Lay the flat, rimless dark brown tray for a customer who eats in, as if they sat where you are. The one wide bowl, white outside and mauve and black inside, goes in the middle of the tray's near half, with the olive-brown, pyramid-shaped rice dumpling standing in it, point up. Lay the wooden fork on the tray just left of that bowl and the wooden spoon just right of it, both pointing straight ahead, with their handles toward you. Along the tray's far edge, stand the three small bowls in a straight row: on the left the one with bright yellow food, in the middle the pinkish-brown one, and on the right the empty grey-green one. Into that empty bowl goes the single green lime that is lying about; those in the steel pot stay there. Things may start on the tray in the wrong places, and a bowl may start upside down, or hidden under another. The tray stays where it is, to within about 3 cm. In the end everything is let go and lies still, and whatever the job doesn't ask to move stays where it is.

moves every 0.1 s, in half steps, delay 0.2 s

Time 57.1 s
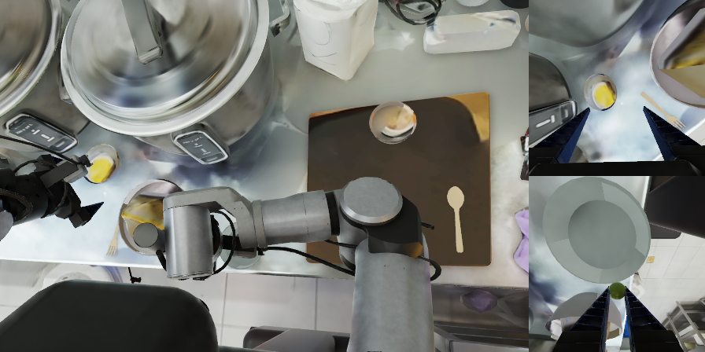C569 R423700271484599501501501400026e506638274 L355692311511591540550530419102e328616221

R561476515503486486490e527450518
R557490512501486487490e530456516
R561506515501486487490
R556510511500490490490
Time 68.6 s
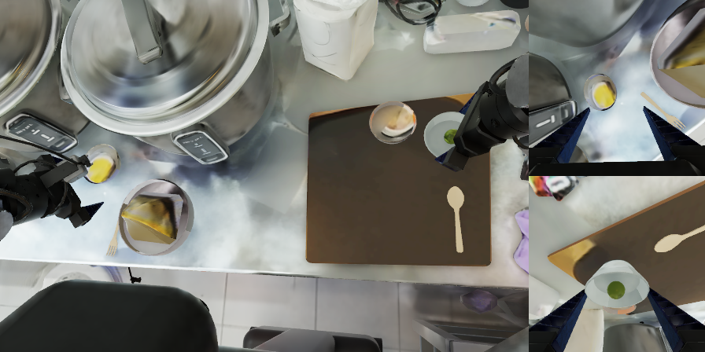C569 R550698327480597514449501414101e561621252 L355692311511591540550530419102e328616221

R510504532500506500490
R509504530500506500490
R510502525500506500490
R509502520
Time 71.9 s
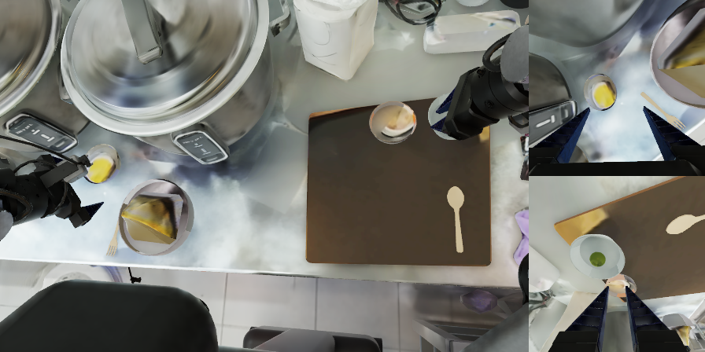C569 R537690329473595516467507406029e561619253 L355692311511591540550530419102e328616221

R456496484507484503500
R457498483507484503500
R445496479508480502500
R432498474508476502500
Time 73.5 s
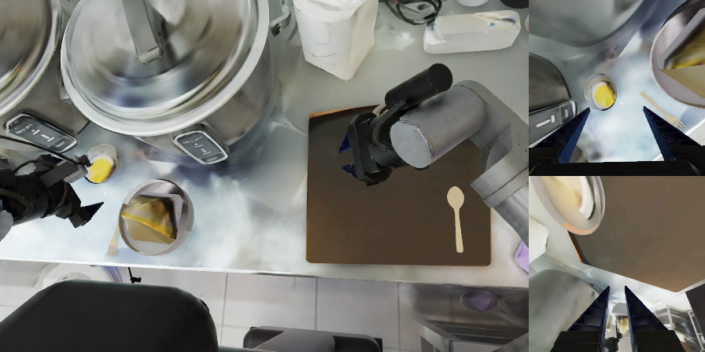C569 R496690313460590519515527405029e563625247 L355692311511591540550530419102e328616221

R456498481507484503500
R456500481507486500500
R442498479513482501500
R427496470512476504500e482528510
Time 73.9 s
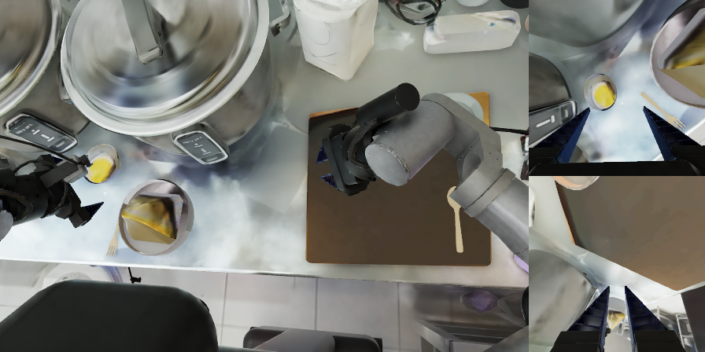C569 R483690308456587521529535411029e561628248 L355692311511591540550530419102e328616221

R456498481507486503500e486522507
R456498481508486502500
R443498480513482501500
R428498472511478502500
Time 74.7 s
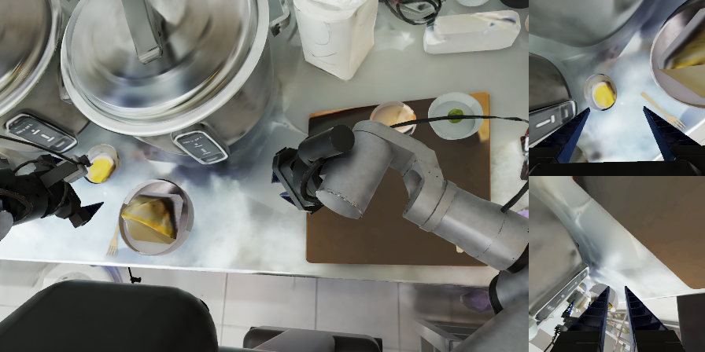C569 R461690300449583522548548427029e554635253 L355692311511591540550530419102e328616221

R456498481508486502500
R456498481508486502500
R442498479513482501500
R429498471514478503500e458530516
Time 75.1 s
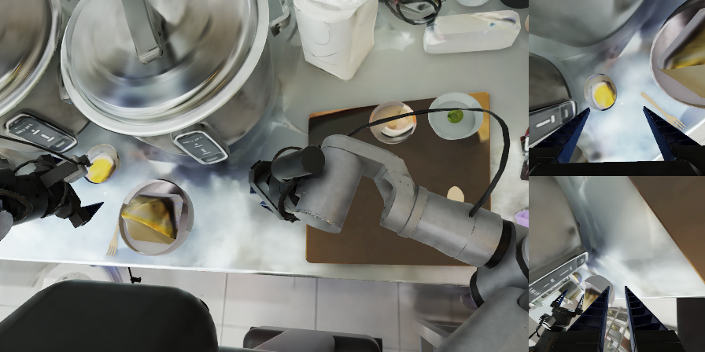C569 R450690296446581522556554437029e549639256 L355692311511591540550530419102e328616221

R457498483510486500500e472522509
R458500480510488500500
R444500478513484501500
R431498469513480501500
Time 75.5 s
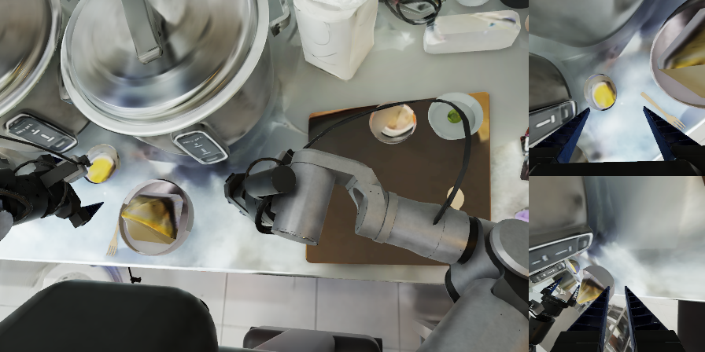C569 R439690292442579523562560449029e542643259 L355692311511591540550530419102e328616221

R458498485510488500500
R463500484510488500500
R454500483512486499500
R452498479510486500500
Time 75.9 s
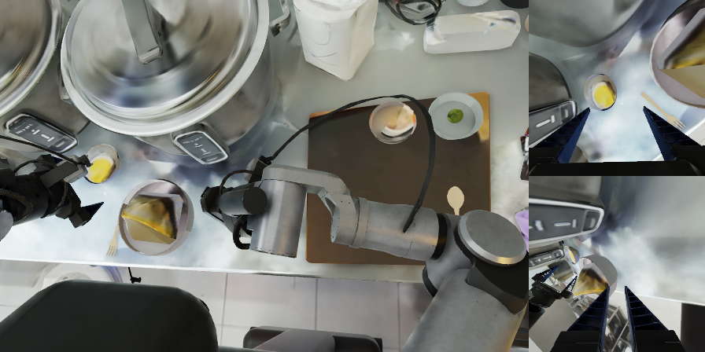C569 R428689288439576523566564461029e536645261 L355692311511591540550530419102e328616221

R465500487508490502500e471516503
R473502489507492500500e477514501
R479502490504494499500
R484500494504494499500
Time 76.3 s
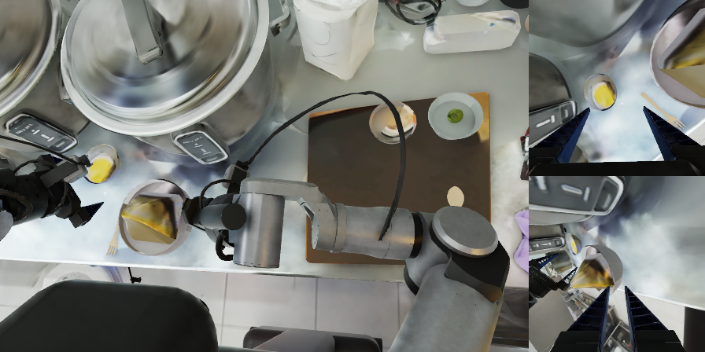C569 R421689285437574523568567469029e531647263 L355692311511591540550530419102e328616221

R486500497504496499500
R486500497503496501500
R487500495503496501500
R488500496
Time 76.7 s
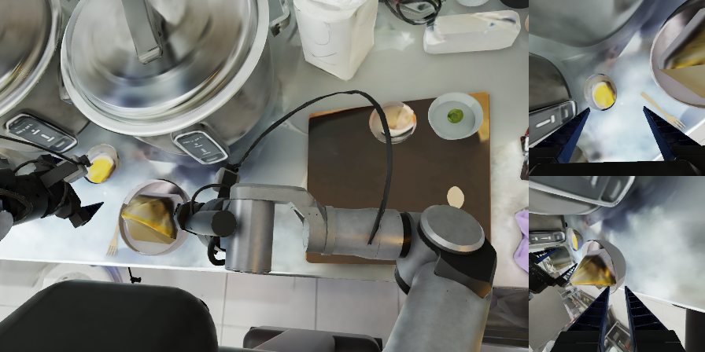C569 R418689284437574523569567474029e528648263 L355692311511591540550530419102e328616221

R488500496503496501500
R493500497
hold
hold
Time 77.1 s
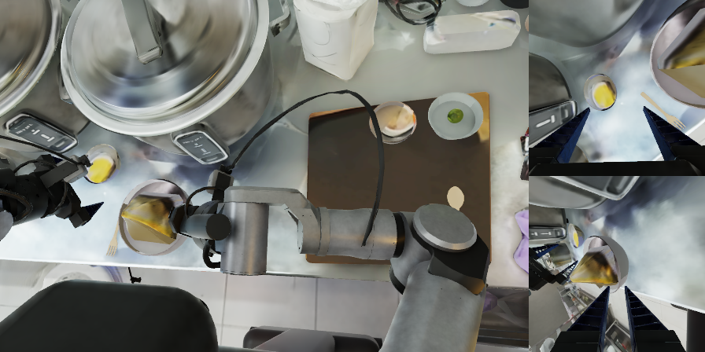C569 R416690283436573522569568476029e526648264 L355692311511591540550530419102e328616221

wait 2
R491516504
R481532508
R478548507
R483548507
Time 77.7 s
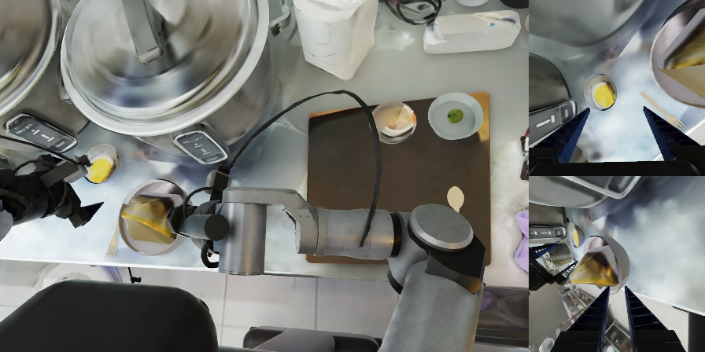C569 R414692284436573522569568477029e525649263 L355692311511591540550530419102e328616221

R488540503
R491532504
R491526504
R495518503
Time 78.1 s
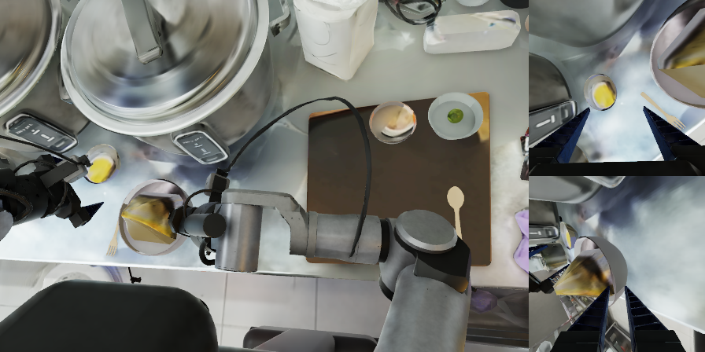C569 R410700285436573522569568477029e522652262 L355692311511591540550530419102e328616221

R498508501500500500471
R500502500500500500471
R500500500500500500480
R500500500500500500480
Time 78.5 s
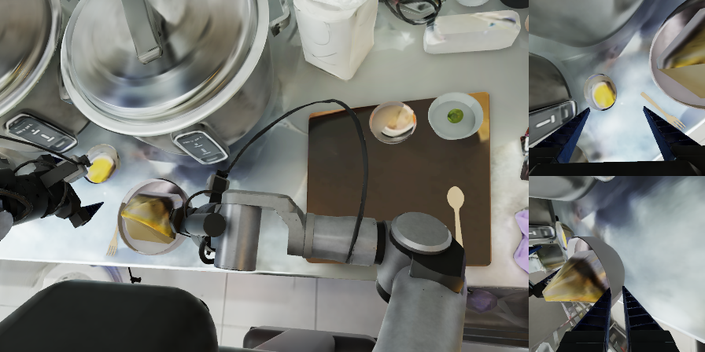C569 R410702285436573522569568476020e521653262 L355692311511591540550530419102e328616221

R500500500500500500480
R500490500
R500480500
R498472501
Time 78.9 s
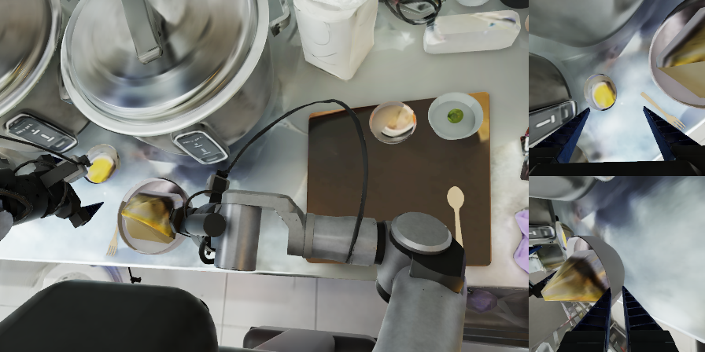C569 R410702285437574522570567476020e521653262 L355692311511591540550530419102e328616221

R495464503e497498502
R493472504e497502499
R491484501
R493488500
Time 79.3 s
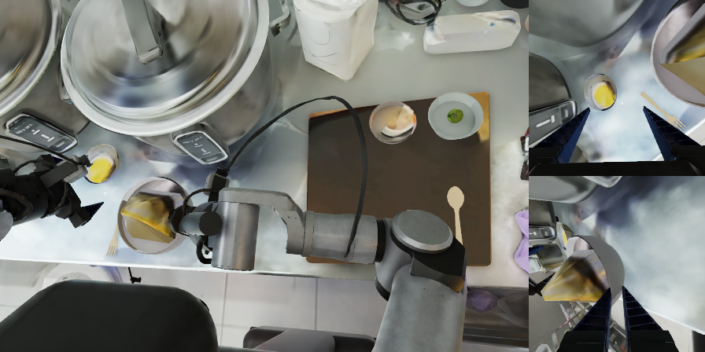C569 R411699285437575522571567476020e521652262 L355692311511591540550530419102e328616221

R494488502
R492488503
R492488503
R494490502
R496494501
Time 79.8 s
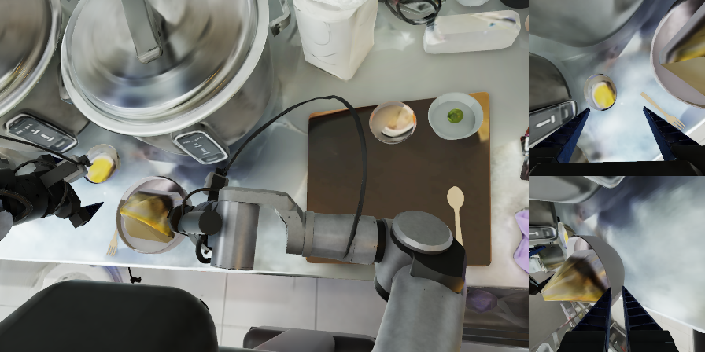C569 R411699285437574522570567476020e520653262 L355692311511591540550530419102e328616221

R497496499
hold
hold
hold
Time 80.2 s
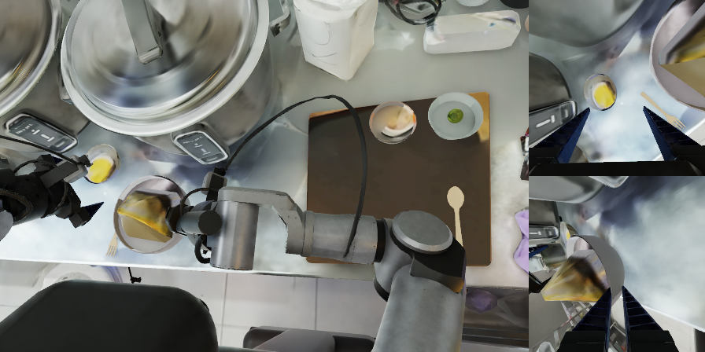C569 R410698285436574522570568476020e522652262 L355692311511591540550530419102e328616221

hold
R522498500
R545498499
R566502501
R571500498
R559498499
R558498497
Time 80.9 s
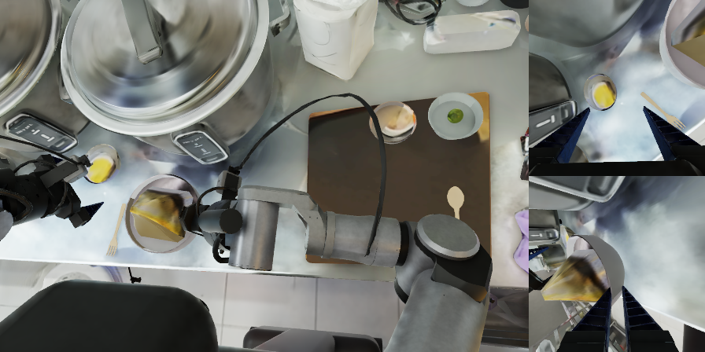C569 R422697285436574522570568476020e531651259 L355692311511591540550530419102e328616221

R567498496e559494465
R562502499e550496466
R561500497
R567498496
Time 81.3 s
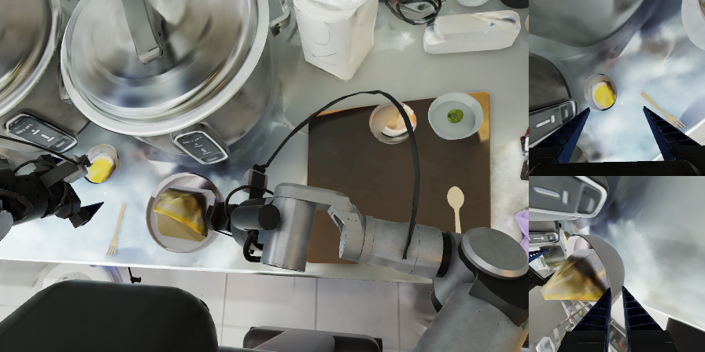C569 R434697285436574522570568477020e543648254 L355692311511591540550530419102e328616221

R559502499
R559502499
R567498496
R564502498
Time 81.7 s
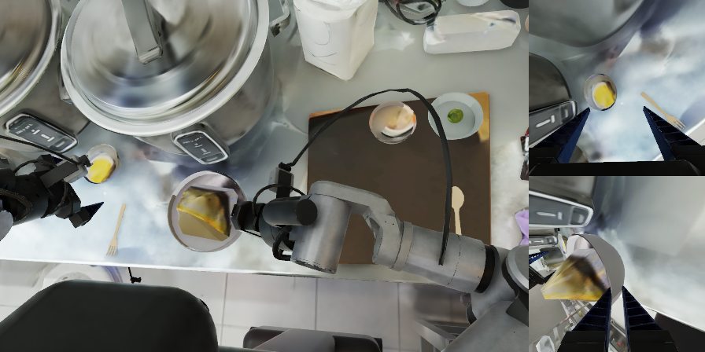C569 R448696284436573522569568477019e554643246 L355692311511591540550530419102e328616221

R561502497e538476460
R567500496e542472455
R562502499
R562502499
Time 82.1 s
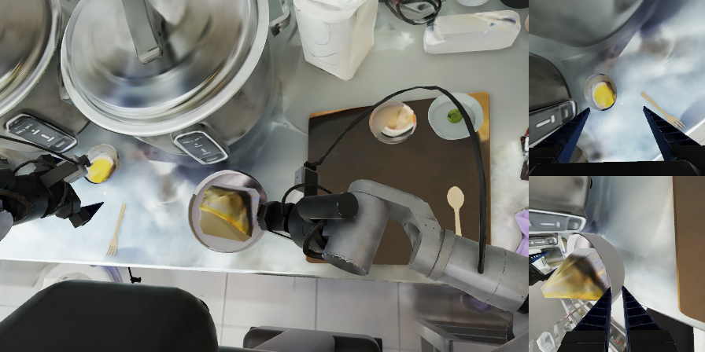C569 R461696284436573522570568477019e563636239 L355692311511591540550530419102e328616221

R568502497
R565504500
R564504498
R571502498
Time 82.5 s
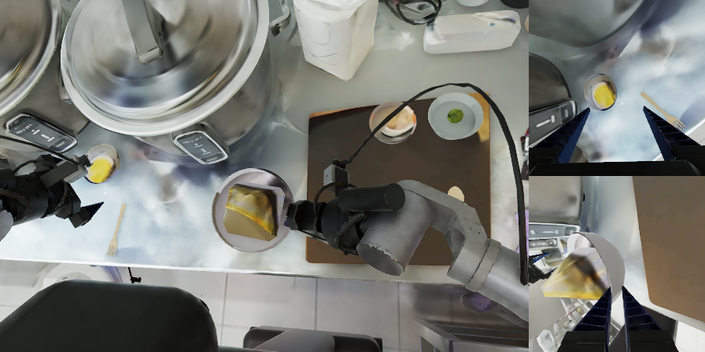C569 R473695283435573522569568478019e569628232 L355692311511591540550530419102e328616221

R568506500
R565504500
R570504496
R567506498
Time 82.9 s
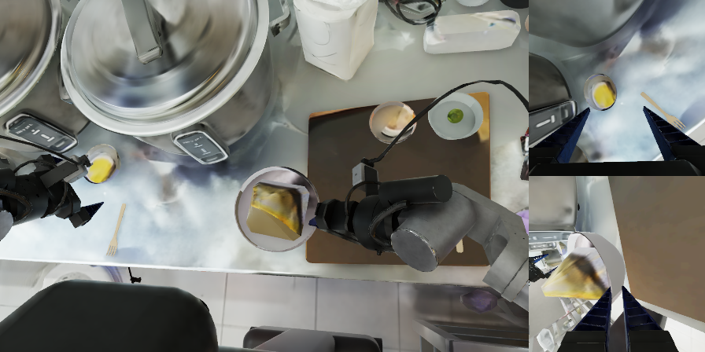C569 R484695283435573522569569478019e572621226 L355692311511591540550530419102e328616221

R565504497
R572504495
R567506496
R566504494
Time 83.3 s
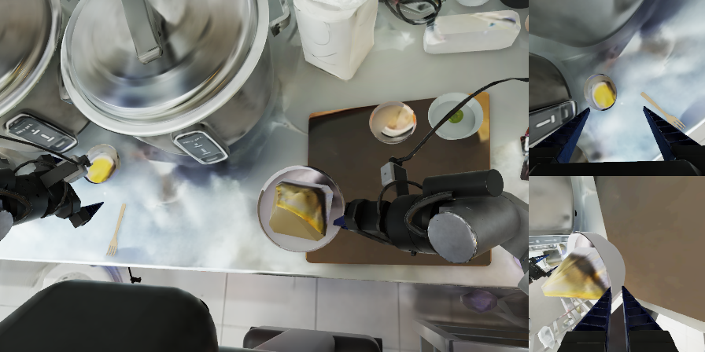C569 R497695283435573523569569478019e574615221 L355692311511591540550530419102e328616221

R570502493
R567506496e503494479
R566504494e501496480
R568500493
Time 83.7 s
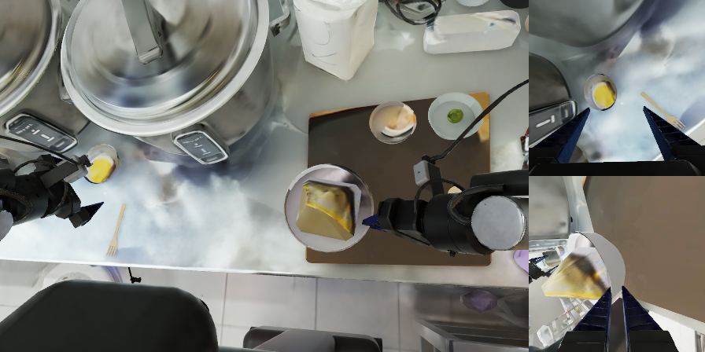C569 R511695283436573523570568478019e575612216 L355692311511591540550530419102e328616221

R563502493
R564502495
R568500493
R564502495
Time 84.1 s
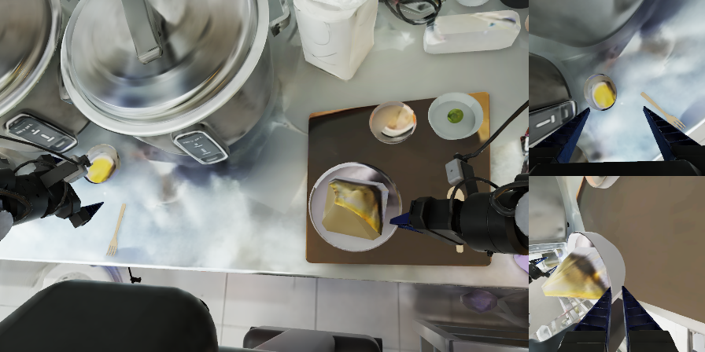C569 R524695282436573523570568478019e575611214 L355692311511591540550530419102e328616221

R552502494
R540502492
R534502494
R527502494
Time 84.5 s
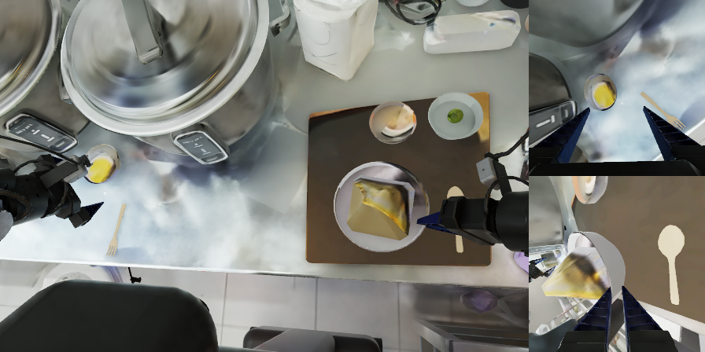C569 R533696282436574523570567477019e575612214 L355692311511591540550530419102e328616221

R523500494
R514500493
R508504494
R504508495
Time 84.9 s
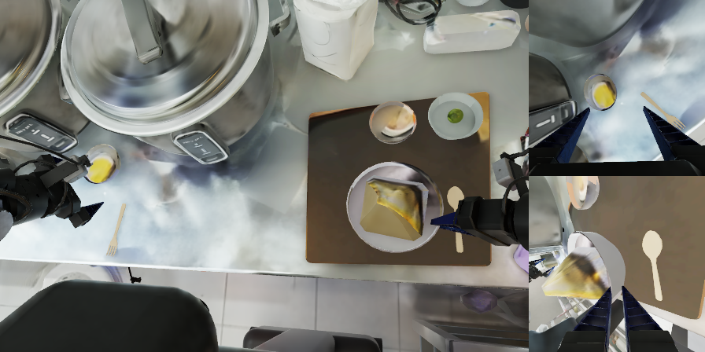C569 R538697282437574523570567477019e575613214 L355692311511591540550530419102e328616221

R503510493
R504512492
R504512492
R502506492
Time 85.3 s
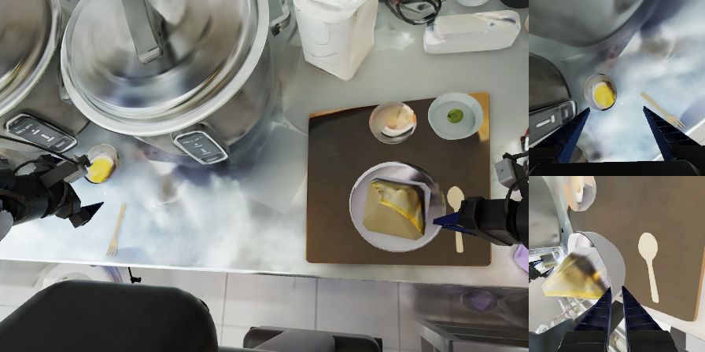C569 R539698282436574523570568477019e575615214 L355692311511591540550530419102e328616221

R500502493
R502502492
R500500490
R500500490
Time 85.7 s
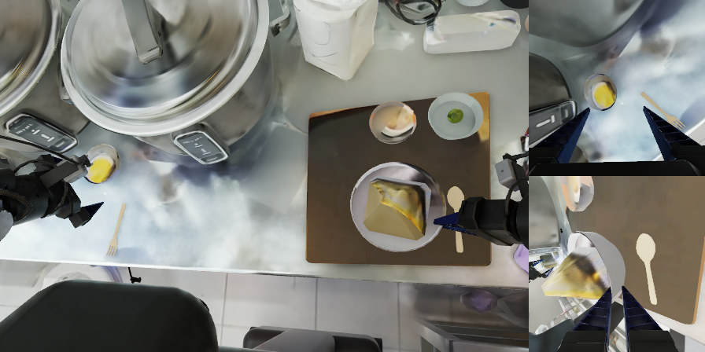C569 R539699282436574523570568477019e575616214 L355692311511591540550530419102e328616221

R500500490
R500500493
R501500494
hold
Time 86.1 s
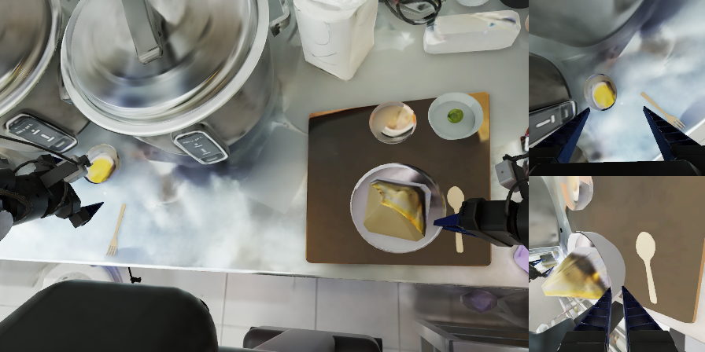C569 R539699281436573523570568477019e575616214 L355692311511591540550530419102e328616221

hold
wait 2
R500500500500500500514
R500502500500500500507
R501502502502500499505
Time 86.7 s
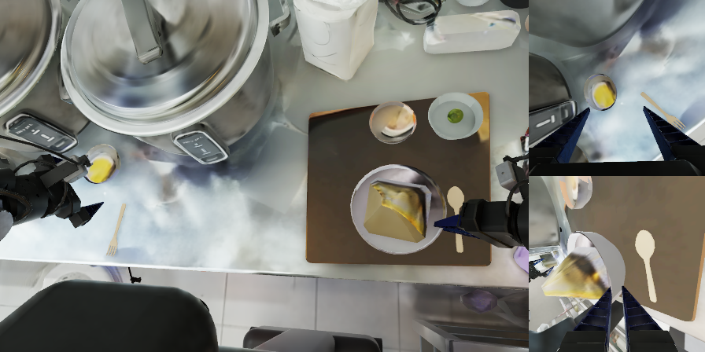C569 R539699281436573522569568476024e575616214 L355692311511591540550530419102e328616221

hold
hold
hold
hold
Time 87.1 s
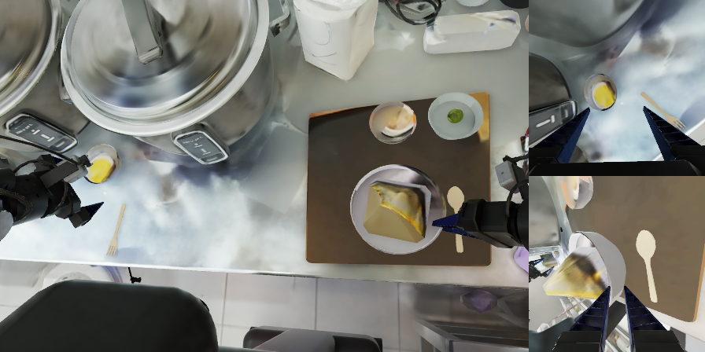C569 R539699281436573523570568477026e575614214 L355692311511591540550530419102e328616221

R512486497
R523472492
R537454490498502497500
R544442490497502492500
R548426492500500486500
R543426493499502484500
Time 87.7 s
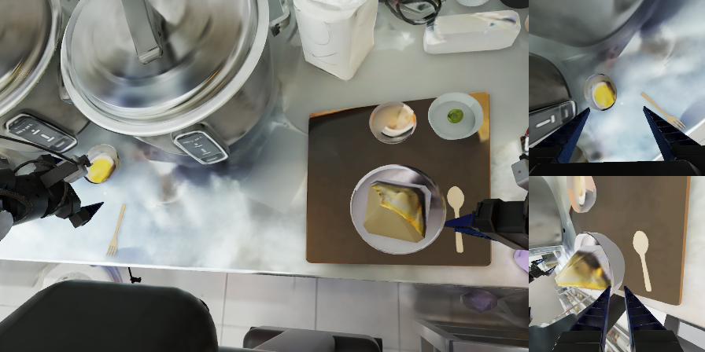C569 R546690280438575523571566476026e575606213 L355692311511591540550530419102e328616221

R527452496498500487500
R524456493495500486500e502508467
R533432495497502485500e505526451
R528434505503502486500
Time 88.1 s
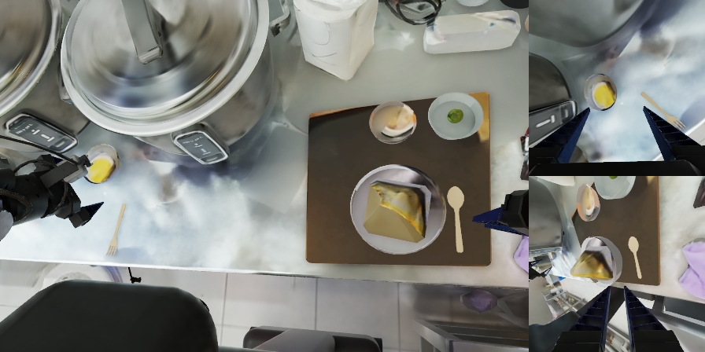C569 R554676278448583521579556474026e574593211 L355692311511591540550530419102e328616221

R519452504503500491500
R509478499
R503492501
hold
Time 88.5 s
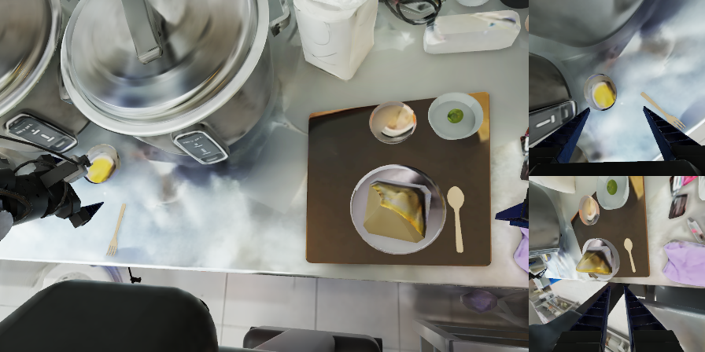C569 R557668279453585522582551475026e574595207 L355692311511591540550530419102e328616221

hold
hold
L501510504500500500460
L501518509500500500460
L503524512500500500460
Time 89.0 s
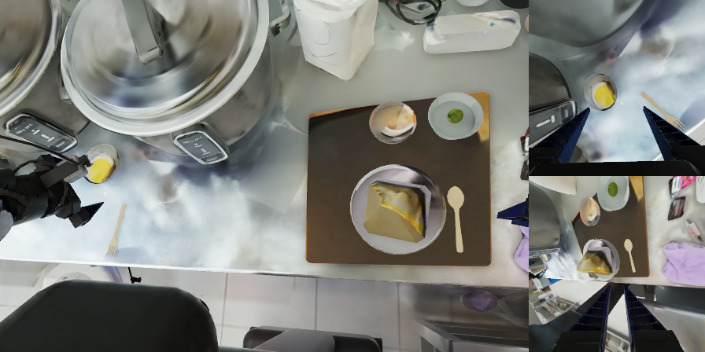C569 R558668279453585522582552474026e574595207 L355693311511591540550530419089e328617222

L505526514500500500460
L506526513500500500471
L505526511500498500487
L505526511
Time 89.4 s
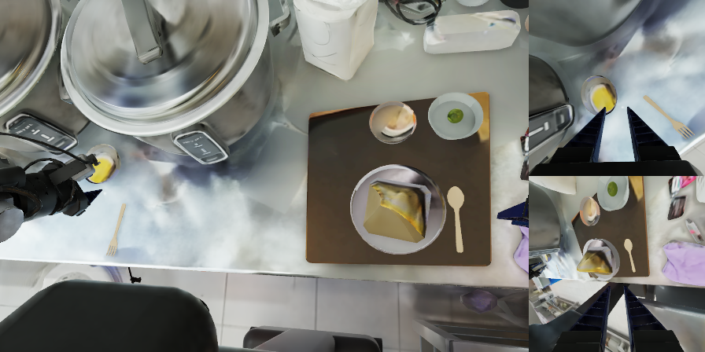C569 R558668278453585522582552474026e574595207 L356698314510591540549530418030e329621225

L505526514
L503522512
L504520509
L504520509
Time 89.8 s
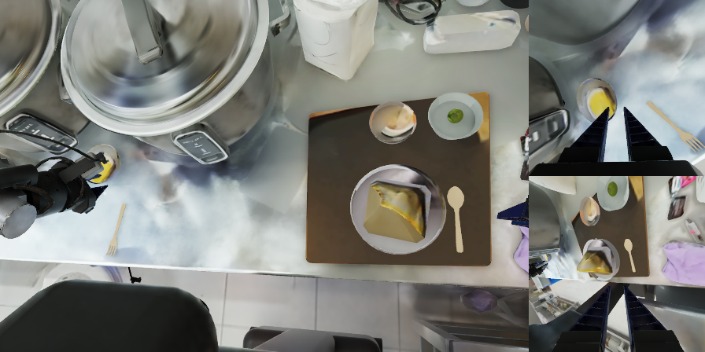C569 R558668278453585522582552474026e574595207 L357703316510591540550530419029e330624227

L503512508500500500471
L502504503500500500471
L501500502500502500485
hold
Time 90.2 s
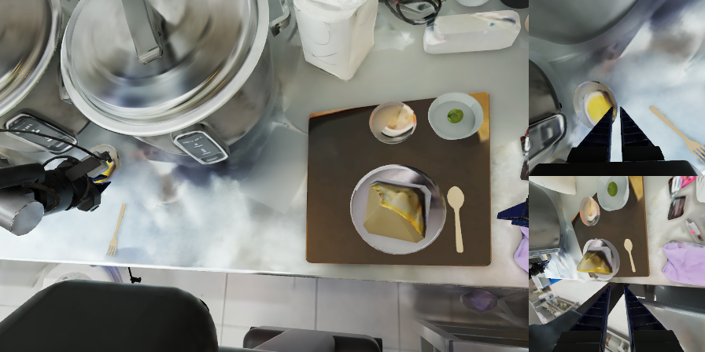C569 R558668278453585522582552474026e574595207 L357705317510591540550530419005e330626228

hold
hold
L502490496
L504478492
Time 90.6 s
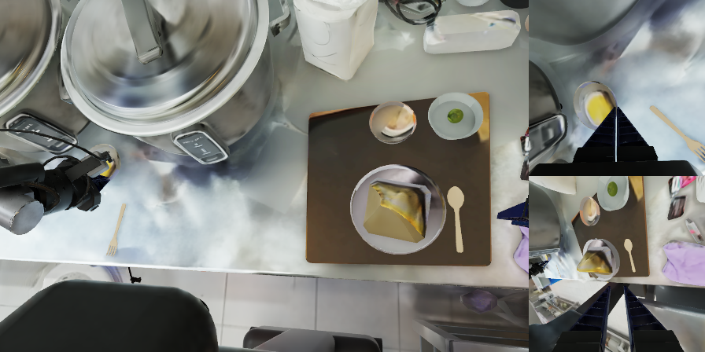C569 R558668278453585522582552474026e574595207 L357705317510591540549530418005e330626228

L502478496
L507488488
L511492481
L513492477
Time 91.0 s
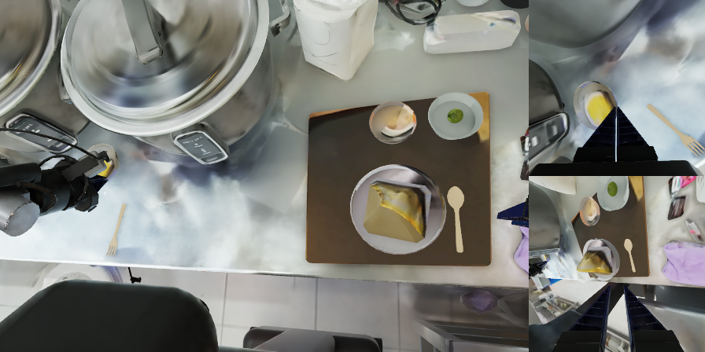C569 R558668278453585522582552474026e574595207 L358702316511591540550530419005e329624227

L514490478
L513492479
L509494484
L507494486
